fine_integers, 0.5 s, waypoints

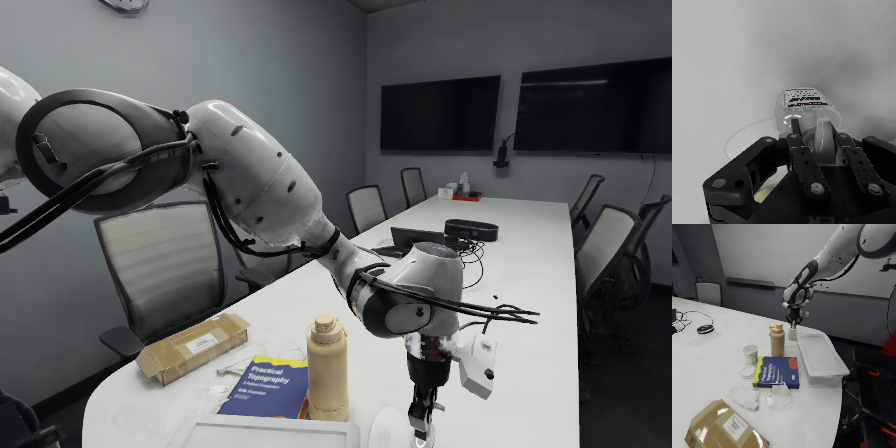R 599 -398 120, 0 0 -100, -100 -8 0, 27. Camera 111 -532 638, 81 53 -26, 55 -84 -1
59911,-39819,12010,-23061,21320,73,2675

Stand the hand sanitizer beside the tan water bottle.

59878,-39672,11866,-23036,21336,19,4484
